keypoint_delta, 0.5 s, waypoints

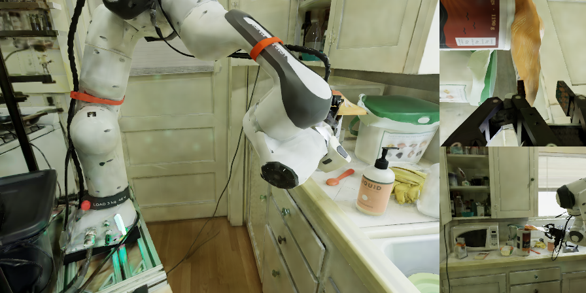R 323 144 624, 65 -18 74, -13 -98 -14, 41. Camera 396, -1 37 93, 100 2 0

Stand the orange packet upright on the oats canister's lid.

R503502509497467492509547504
